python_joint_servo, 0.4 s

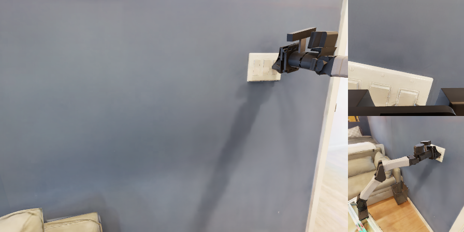R joints -10 134 138 6 -9 -11, 684 -96 396, 99 0 17, -4 -97 22, 28. Camera -17 517 403, 95 -21 -24, -23 -97 -3
arm.servo_j([-0.168, 2.340, 2.409, 0.105, -0.162, -0.195])
arm.gripper.move(0.028)

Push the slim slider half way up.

arm.servo_j([-0.169, 2.309, 2.366, 0.135, -0.157, -0.202])
arm.gripper.move(0.042)
